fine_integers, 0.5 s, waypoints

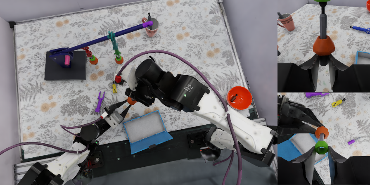R 225 -3 238, 20 59 -78, 88 -47 -13, 24. L 220 32 140, 49 -87 4, -86 -49 -14, 18. Camera 116 9 883, 18 -3 -98, -18 -98 0
22489,-275,23840,-22676,-12927,-6858,2423,21955,3214,13980,15103,-10255,16951,1758

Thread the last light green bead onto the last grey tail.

22310,-374,23722,-22781,-12903,-6723,0,21959,3215,13986,15099,-10260,16958,0
